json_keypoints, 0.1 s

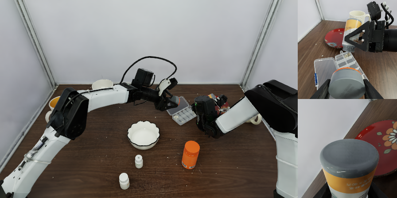R 468 -257 71, 93 -21 -31, -37 -61 -70, 52. L 460 -114 103, 16 -89 -42, -98 -18 0, 50. Camera -193 -8 648, 78 1 -63, 1 -100 0
{"right": {"points": [356.5, -231.5, 109.0, 481.1, -234.7, 96.5, 454.1, -278.3, 46.0]}, "left": {"points": [440.2, -7.1, 153.7, 425.1, -120.1, 102.7, 493.9, -107.8, 102.9]}}

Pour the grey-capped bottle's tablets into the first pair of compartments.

{"right": {"points": [356.6, -228.4, 110.2, 474.0, -235.9, 81.9, 463.8, -259.0, 63.1]}, "left": {"points": [440.2, -7.1, 153.7, 445.4, -116.5, 102.7, 473.6, -111.4, 102.8]}}
